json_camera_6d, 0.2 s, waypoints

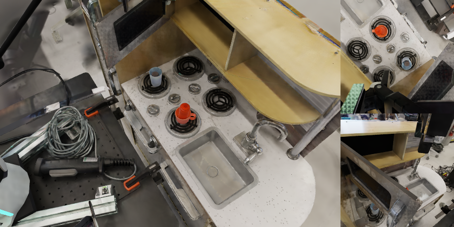R -59 -240 660, 0 57 82, -100 -7 5, 88. Camera 883, 0 -53 -85
{"arm": {"position": [-0.059, -0.240, 0.660], "rotation": [-0.085, 0.816, -0.571, -0.996, -0.071, 0.047], "gripper": 0.088}}

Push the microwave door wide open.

{"done": true}
